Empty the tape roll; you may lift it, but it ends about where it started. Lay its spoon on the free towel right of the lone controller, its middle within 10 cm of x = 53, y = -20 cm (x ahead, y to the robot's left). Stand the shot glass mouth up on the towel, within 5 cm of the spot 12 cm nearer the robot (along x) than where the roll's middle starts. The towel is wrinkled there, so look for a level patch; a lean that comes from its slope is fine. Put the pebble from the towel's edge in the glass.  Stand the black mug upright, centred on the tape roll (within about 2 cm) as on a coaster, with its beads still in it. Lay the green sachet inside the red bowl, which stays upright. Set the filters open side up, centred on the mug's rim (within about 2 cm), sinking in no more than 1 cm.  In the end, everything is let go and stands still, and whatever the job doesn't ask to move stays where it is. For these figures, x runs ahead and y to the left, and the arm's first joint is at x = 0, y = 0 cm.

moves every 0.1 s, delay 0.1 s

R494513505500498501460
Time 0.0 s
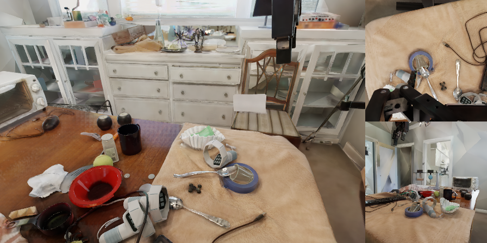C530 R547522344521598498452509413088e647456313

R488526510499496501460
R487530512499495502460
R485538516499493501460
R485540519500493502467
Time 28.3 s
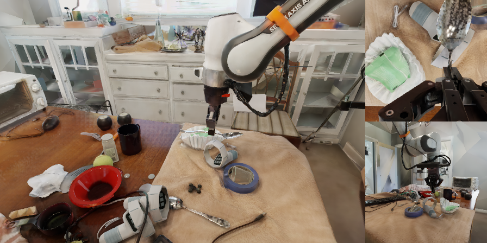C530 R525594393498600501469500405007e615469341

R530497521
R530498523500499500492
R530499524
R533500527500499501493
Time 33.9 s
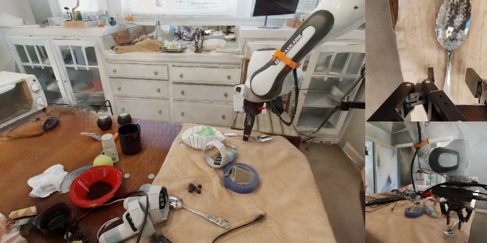C530 R565622425497600500465499406048e619476358

R501498501
R501498501
R501498501
R501498501
R501498501
R501498501
R499484494500499499500
R496470487
R492467474499498494500
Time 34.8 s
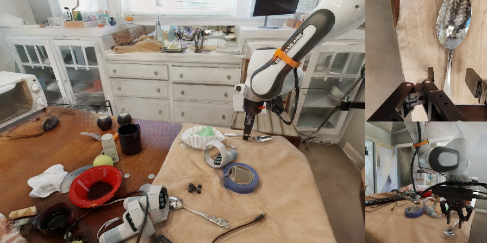C530 R565620425496600501465499406048e619475357

R488468460497497490500
R486475453496496488500
R485481451496496487500
R487486452497496487500
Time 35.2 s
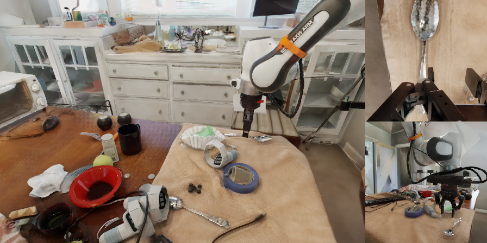C530 R561611415503600499469500405048e620471350

R488488455497497487500
R488488456497497487500
R486488457497497486500
R485487459497497487500
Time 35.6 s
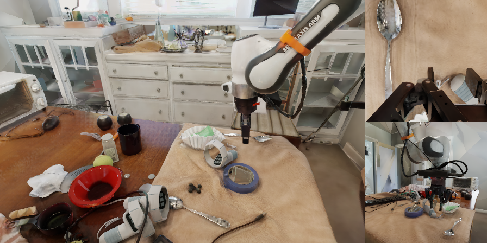C530 R557608401515599496474500403048e618469345

R482486459498497487500
R481486459498496487500
R481486460498496487500
R481487460498496486500
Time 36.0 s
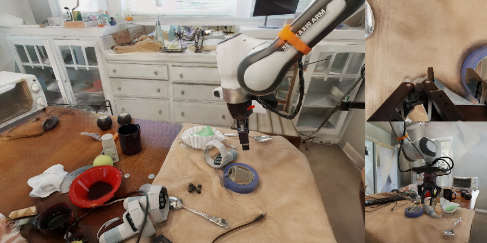C530 R553605388527596495478500402048e616468341

R482489463498497487500
R482492468498498488500
R483496474498498489500
R487499484498499492500
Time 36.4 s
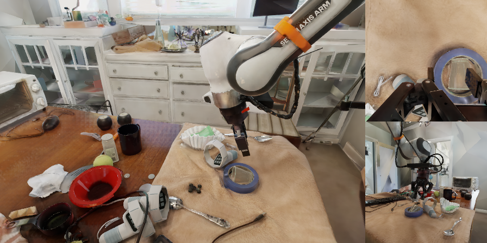C530 R549600376537593494483500402048e613469338

R489506489499499493500
R490510492499500494500
R491512492499500494500
R490511491499500495500
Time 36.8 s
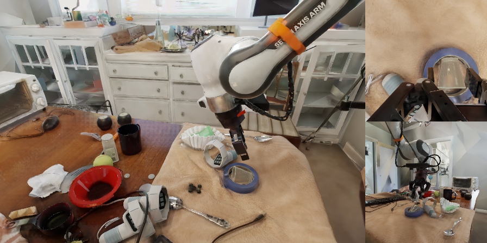C530 R547600372541591493484500401048e610470338

R490510491500500495500
R491509492500500495500
R491508492500500495500
R491508493500500495500
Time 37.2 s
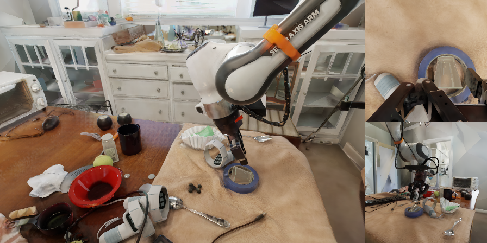C530 R546603370543590493485500401048e608472338

R492507495500500496500
R493505497500500497500
R494503498500501497500
R494502499500501497500
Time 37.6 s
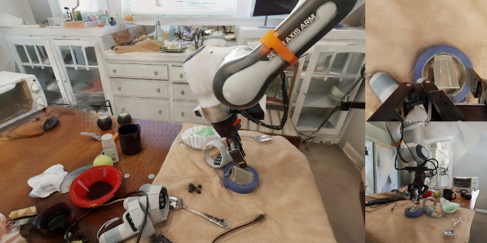C530 R546604368544590493485500401048e607473338

R494502499
R494502498
R495503498
R496503499
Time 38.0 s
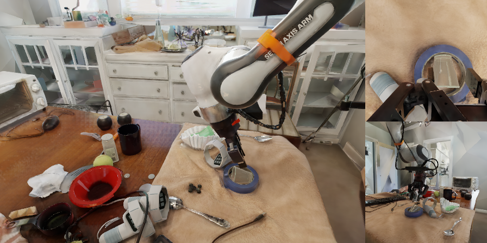C530 R545604368545589493485500401048e606474339

R498502500
hold
hold
R501498500
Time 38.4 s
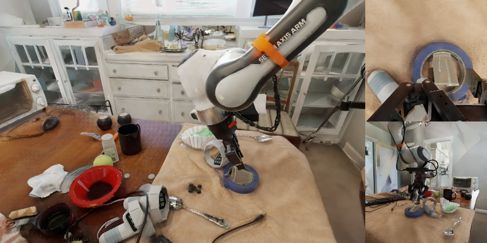C530 R544605368546588493485500401048e604475339

R501498500
R502499500
R502499500
R502499500
R502499500
R502499500
R502499500
R502499500
R502499500
R502499500
R502499500
R502499500
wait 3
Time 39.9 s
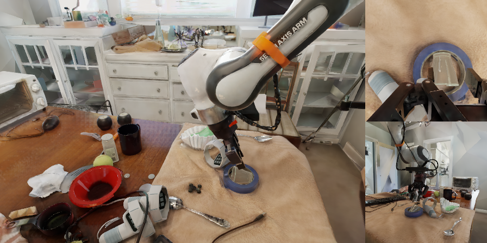C530 R544605368546588493485500401048e604475339

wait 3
R499511500
R500520500500498500500
R500527500
R500531500
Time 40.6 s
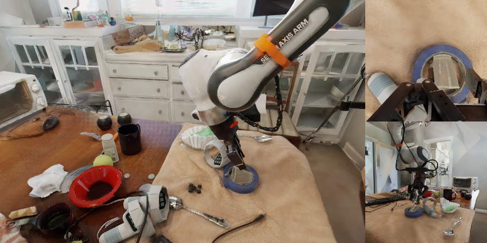C530 R545606368547588493485500401048e604475339

R498525500
R498523501
R498520501
R497517501
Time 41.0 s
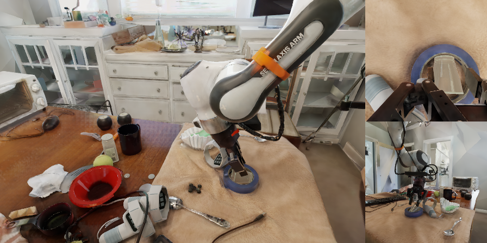C530 R547612367547588494486500401048e602477340

R497514501
R496510501
R495508501
R495507501
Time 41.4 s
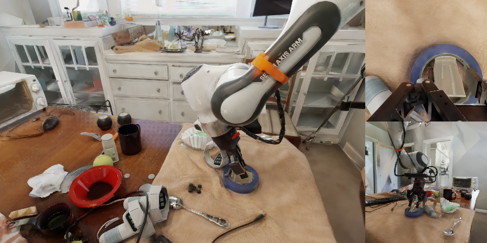C530 R547614367547588493486500401048e602477341

R495507501
R496507501
R498508501
R500509501
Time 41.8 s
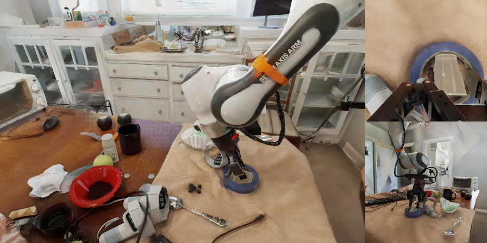C530 R546615367547588494486500401048e601478341

R501508500
R502507500
R503507500
R504507500
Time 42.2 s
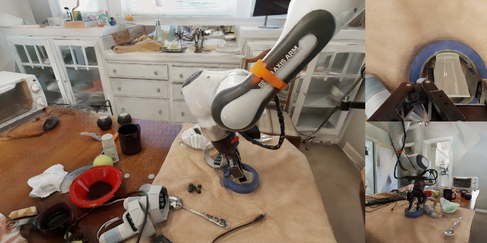C530 R547618368547588494486500401048e600479341

R504504500
R503502499
R502500500
R502500500
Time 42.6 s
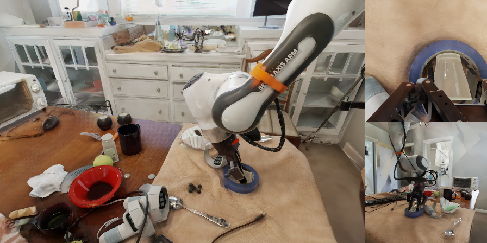C530 R547619368547588494486500401048e600480342

R502500500500500500460
R502500500500500500460
R502500500500500500460
R502500500500500500460
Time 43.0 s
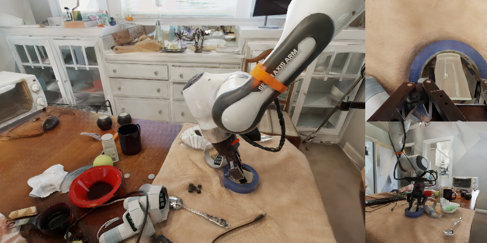C530 R547619367547588494486500401046e600479342

R502500500500500500460
R502500500
hold
hold
R502500500
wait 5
R501488500
R501476500
R500465500
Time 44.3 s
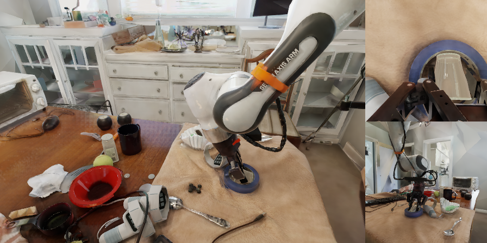C530 R548619368546588494486500401046e601479341

R499454499
R498459498
R498470496
R498481494
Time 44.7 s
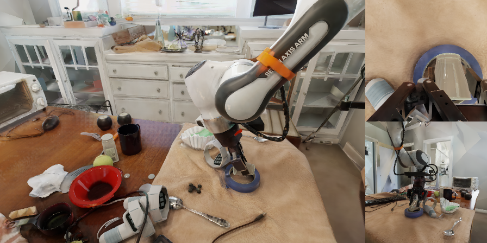C530 R548612369546588495486502401046e604476340

R498489493
R497491493
R496491494
R495491495
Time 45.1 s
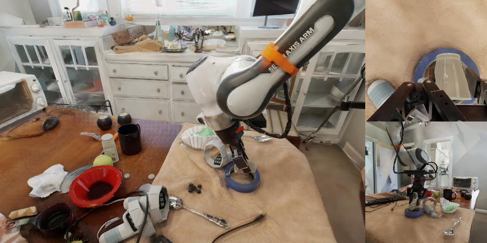C530 R549609369547588495486502401046e605474339

R495492496
R495495498
R496498499
R497500500
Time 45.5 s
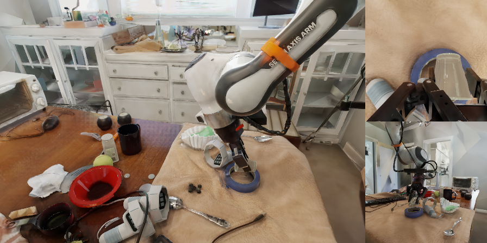C530 R548607367547588494487501401046e606474339

R499502500
R499502500
R500503501
R500503501
R500503501
R500503501
R499502501
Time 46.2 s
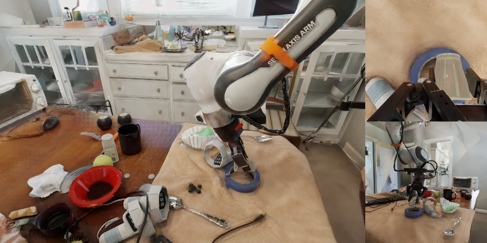C530 R548607367547588494486500401046e606474339

R499501501
hold
hold
hold
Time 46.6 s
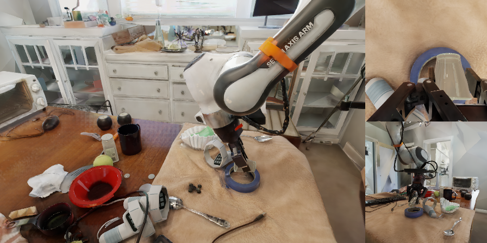C530 R548607367547588494486500401046e606474339

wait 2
R503500499498497506490
R506500498497494512490
R510499497495491518490
R517497494494490522490
R522493492494489524490
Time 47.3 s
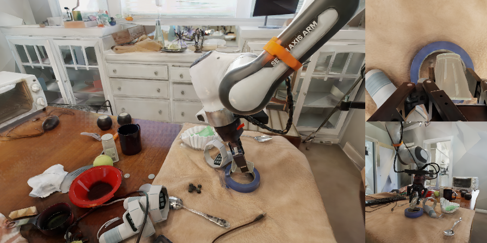C530 R547609368538592492492494400046e609472339

R524491491494488525490
R525491490494487526490
R524491490495487526490
R525492491496487526490
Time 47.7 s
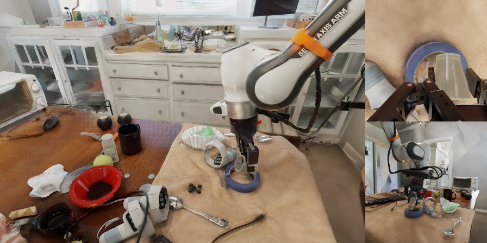C530 R550608367516598486506485401046e619466336

R526493492496487526490
R526493492496487525490
R526493494497488525490
R525494495498488525490
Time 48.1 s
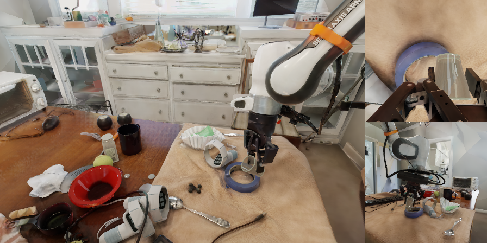C530 R554608364493597477522479405046e627461333

R524495496498488524490
R524497496498487524490
R523498497498487524490
R523498497497487523490
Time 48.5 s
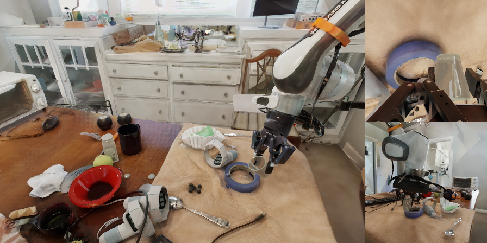C530 R558608363472591469538481409046e631460331

R522498496496488523490
R521499496495488524490
R520501495494488524490
R519505495494488524490
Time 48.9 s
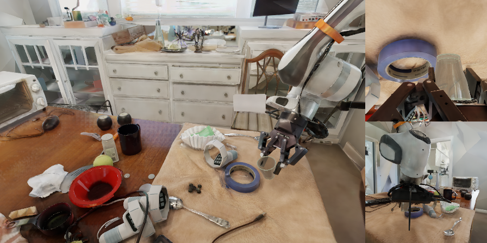C530 R563607362455580460553487416046e633460334

R517508496494488523490
R514510497494489521490
R509511499495490519490
R506514500496494513490
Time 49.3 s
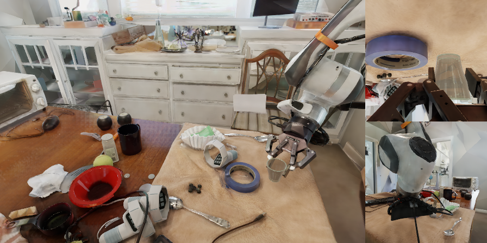C530 R567608360444565449565496424046e633463341

R505516500498497508490
R505516499499499504490
R504511499
R503509499
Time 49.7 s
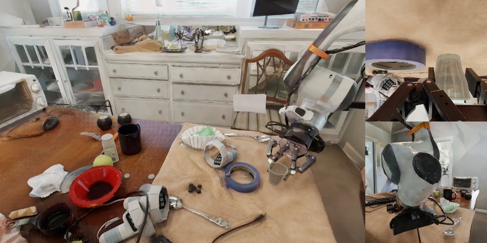C530 R568612360441559445568500427046e630466349

R503508500
R504509501
R504511500
R505511500
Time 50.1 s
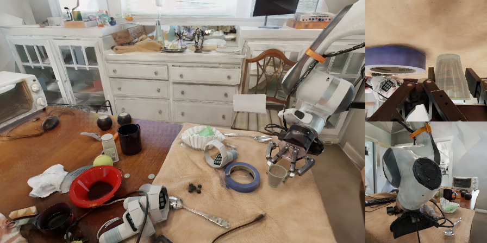C530 R568614360440558445568500427046e629468351

R505509500e502504509
R505506501e504503507
R505504501
R505504501
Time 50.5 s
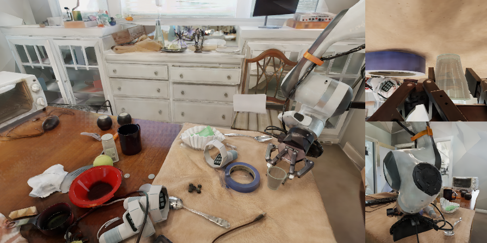C530 R568616360440557444568500426046e629469353

R505504500
R505504499
R504503498
R504502498
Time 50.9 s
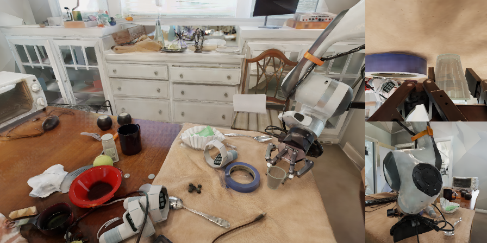C530 R568616361439558445567500426046e629469354

R504501498
R504500498
R503500498
R502499498
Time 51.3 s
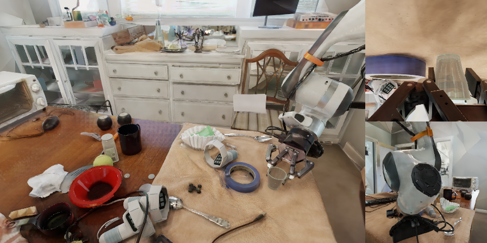C530 R569617360440558445568500426046e629469354

R502499498
R502499498
R502499499
R502499499
R501499499
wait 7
R500500501500500500524
R500500501500500500524
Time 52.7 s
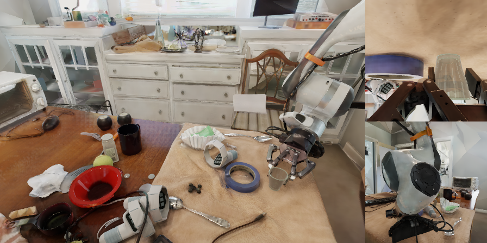C530 R569617360440558445568500427046e630469354

R500500501500500500524
R499500501500500500516
R498499502500500500506
R498499502
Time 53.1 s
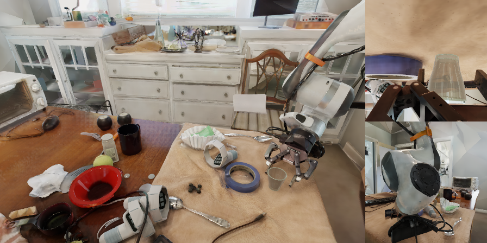C530 R570617359440558445568500427070e630469354

R498499502
R498499502
R498499502
R498500502
R499500502
hold
R502489503
R505478506
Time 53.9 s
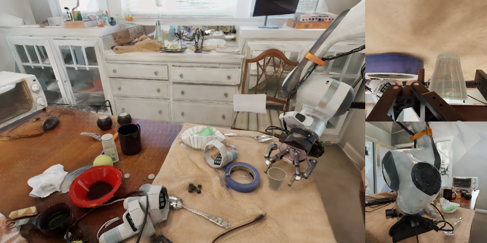C530 R570617360441558445568500427070e630469353

R507463507497501503500
R508450507494501506500
R494452506494505504460
R480460505495509499460
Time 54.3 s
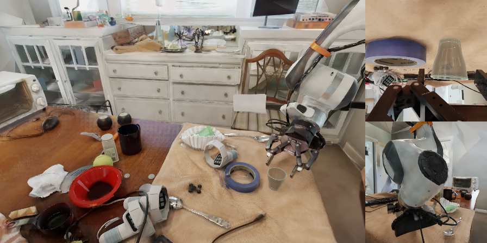C530 R570608363440556444568500427067e633466349

R480475499497507498464
R469485496499508494475
R460494496501510491485
R457500497502511489500
